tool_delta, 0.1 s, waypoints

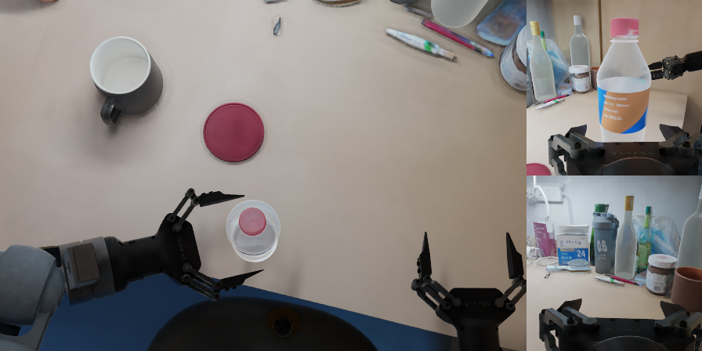R 264 951 94, 1 27 96, 100 -1 -1, 103. L -13 959 94, 93 26 24, 25 0 -97, 99. Camera 1080, 0 98 17, 100 0 0

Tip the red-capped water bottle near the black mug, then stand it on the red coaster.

L503500510500500500482
